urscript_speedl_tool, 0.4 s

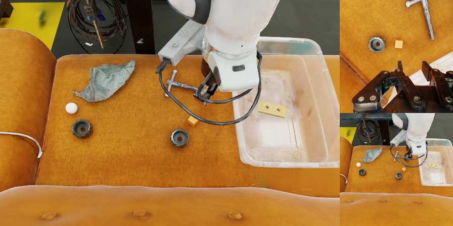R 100 483 288, -1 100 5, 60 -4 80, 42. Camera 657, 0 90 44, 100 0 0

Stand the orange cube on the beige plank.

speedl(in_tool([0.019, -0.028, 0.083, 0.01, 0.00, 0.08]), a=5)
rq_move(132)
